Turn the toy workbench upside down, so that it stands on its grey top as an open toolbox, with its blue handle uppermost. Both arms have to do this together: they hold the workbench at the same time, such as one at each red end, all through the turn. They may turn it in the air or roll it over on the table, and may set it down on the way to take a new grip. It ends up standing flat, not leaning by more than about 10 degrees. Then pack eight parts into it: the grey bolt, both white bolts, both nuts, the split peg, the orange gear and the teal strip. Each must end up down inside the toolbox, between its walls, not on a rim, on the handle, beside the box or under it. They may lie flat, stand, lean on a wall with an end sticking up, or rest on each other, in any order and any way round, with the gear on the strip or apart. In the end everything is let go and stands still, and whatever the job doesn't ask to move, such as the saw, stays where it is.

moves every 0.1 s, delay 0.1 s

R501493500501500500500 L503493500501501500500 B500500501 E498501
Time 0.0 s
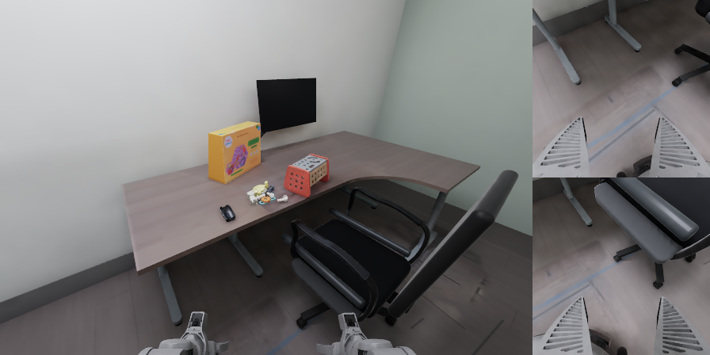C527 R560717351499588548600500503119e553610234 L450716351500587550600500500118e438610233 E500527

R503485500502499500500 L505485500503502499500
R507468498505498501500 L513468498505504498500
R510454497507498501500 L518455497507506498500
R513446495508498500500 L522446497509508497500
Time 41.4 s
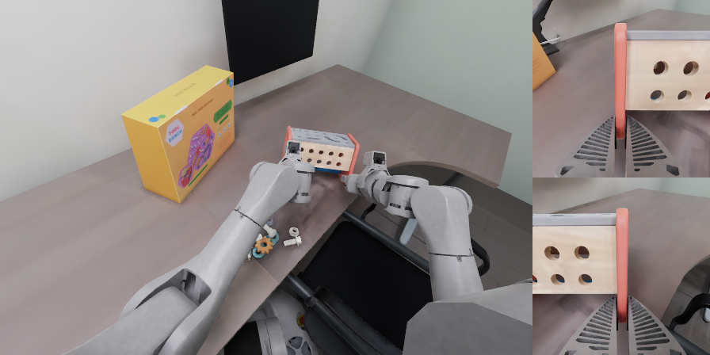C547 R588636385506570571600501490016e579599250 L531636391507570571599500490016e466588271 E488548

R504496505495501499490e525492520 L503495505496501500490
R506501503 L504501502
R505502502 L503502500
R504502500e506498497 L503501499
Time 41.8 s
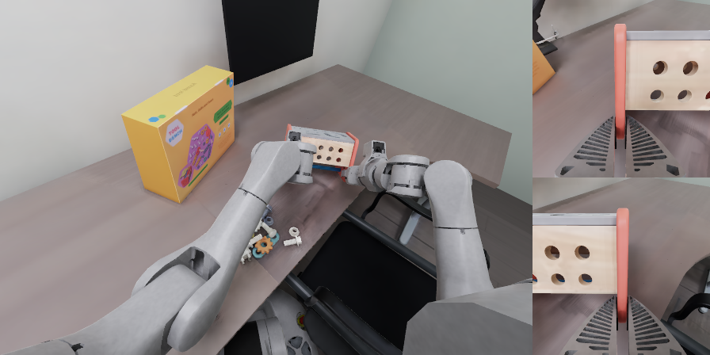C547 R588635386506573568599501490016e583598258 L531636392507573568599500489016e469584276 E488548

R503502500e506498497 L502500499
R504502499 L502500499e496499503
R504502499 L502500499e496499503
R503502499
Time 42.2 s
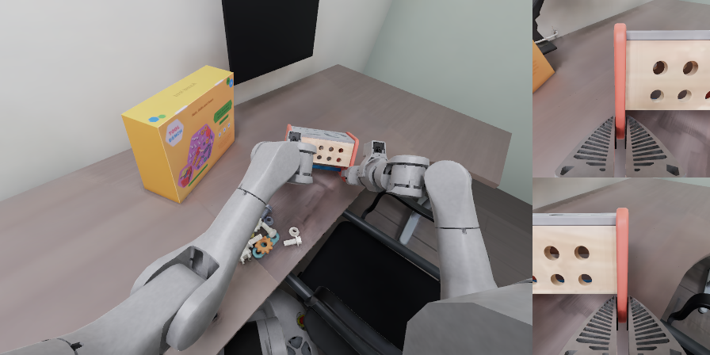C547 R589635386506573568599501490016e585597258 L531636392507573568599500489016e468584276 E488548

R502501500
R502501500
R502501499
R502501499
R502501500
R502501500
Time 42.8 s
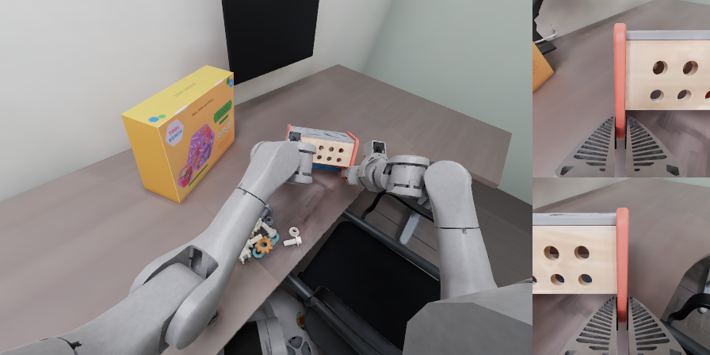C547 R589635386507573568599501490016e585597258 L531636392508573568599500489016e468584276 E488548

R502501499
R502501499
R502501500
R501501500500500500514 L501500500
R501501501500500500512
R500501501505500499511
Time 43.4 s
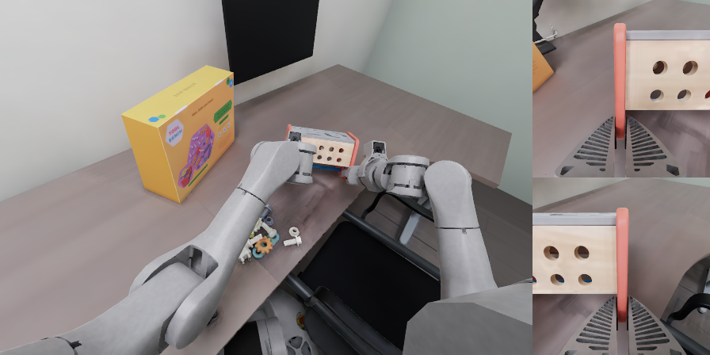C547 R589636386507573568599500489021e586597256 L531636392508573568599500489016e468584277 E488548

R497499501510499499500e527490459
R497500497517499498500e526486432
R498501495523499497500
R495504491526499498500
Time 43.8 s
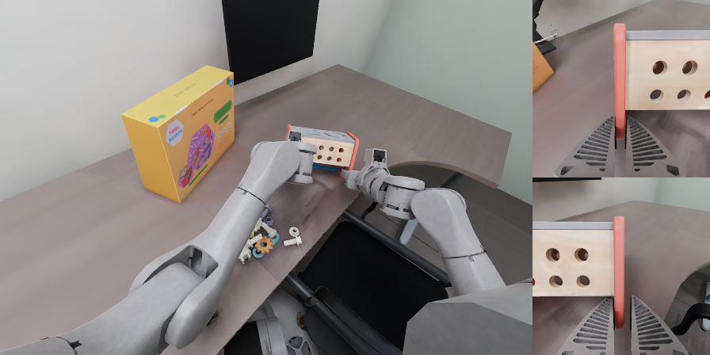C547 R590633388510553584599499489027e591594238 L531636392508573568599500489016e467584277 E488548

R496507491524499499500 Le495499504
R496506492516499500500 Le495499504
R497503494517499500500
R496499497524499499500
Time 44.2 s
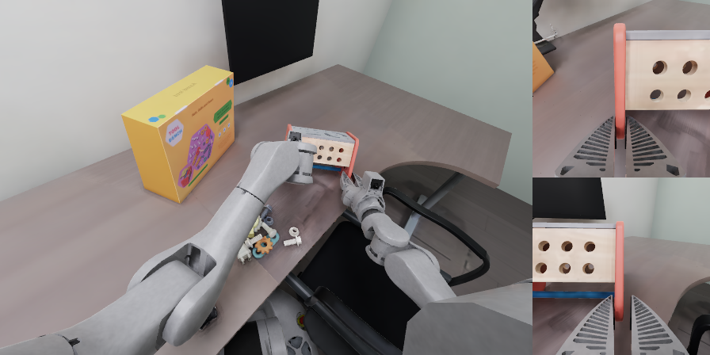C547 R590634386510526596599498490027e586592222 L531636392508573568599500489016e467584277 E488548

R497502496520500500500
R497499499514500500500
R497497502507500500495
R496498502503499501495
